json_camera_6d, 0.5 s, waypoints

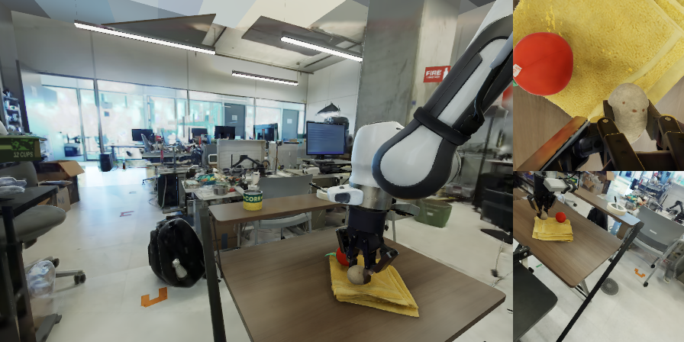R 244 241 489, -4 99 15, 48 15 -86, 32. Camera 372, 3 -98 -17
{"arm": {"position": [0.244, 0.241, 0.489], "rotation": [0.875, -0.036, 0.483, 0.482, 0.147, -0.864], "gripper": 0.032}}

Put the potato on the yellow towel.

{"arm": {"position": [0.238, 0.248, 0.500], "rotation": [0.880, -0.056, 0.472, 0.474, 0.158, -0.866], "gripper": 0.000}}
